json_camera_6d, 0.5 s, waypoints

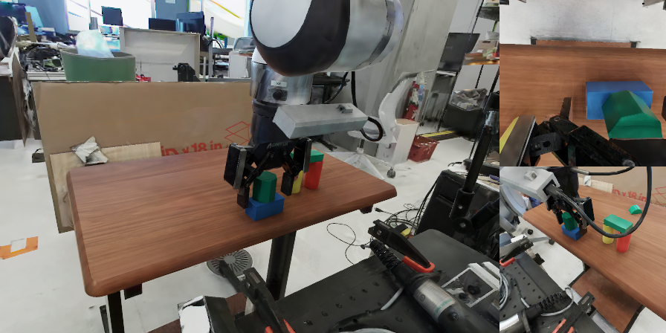R 25 56 500, -9 91 40, -82 16 -56, 84. Camera 273, 9 -91 -40
{"arm": {"position": [0.025, 0.056, 0.500], "rotation": [0.572, 0.380, -0.727, -0.815, 0.163, -0.556], "gripper": 0.084}}

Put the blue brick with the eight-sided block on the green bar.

{"arm": {"position": [0.027, 0.057, 0.497], "rotation": [0.572, 0.378, -0.728, -0.815, 0.163, -0.556], "gripper": 0.084}}
